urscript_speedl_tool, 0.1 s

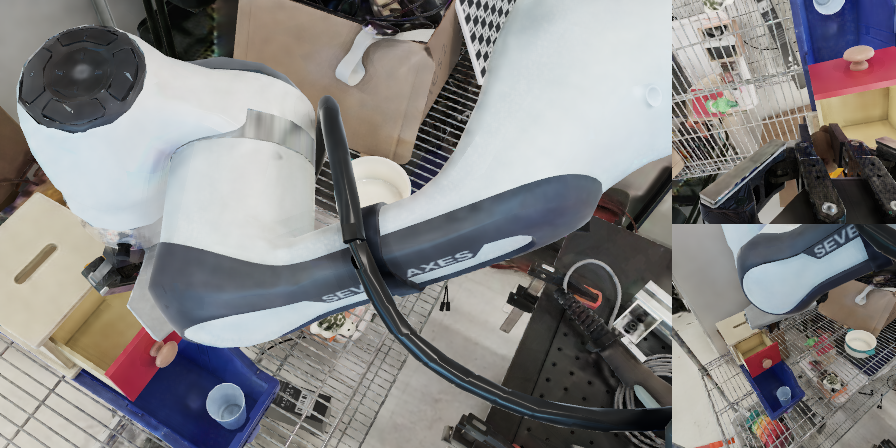R -190 561 311, -15 97 20, -69 4 -72, 22. Camera 847, 0 84 54, 100 0 0

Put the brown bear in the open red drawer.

speedl(in_tool([-0.013, 0.087, -0.049, 0.00, -0.10, -0.27]), a=5)
rq_move(255)
